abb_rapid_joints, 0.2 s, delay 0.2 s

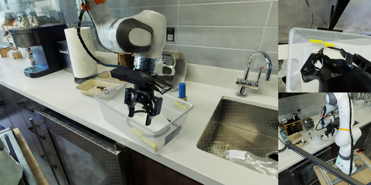R joints 8 20 -16 -138 2 142 -16, 410 -81 65, -28 -2 -96, -9 100 0, 74. Camera 81 -439 419, 61 65 -45, 71 -70 -6
MoveAbsJ [7.5,19.7,-16.2,-137.9,2.1,141.8,-15.9], vmax, fine, tool0;
g_MoveTo 74.0;

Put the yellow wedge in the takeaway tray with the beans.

MoveAbsJ [7.4,20.6,-16.0,-138.4,2.4,143.3,-16.0], vmax, fine, tool0;
g_MoveTo 74.3;
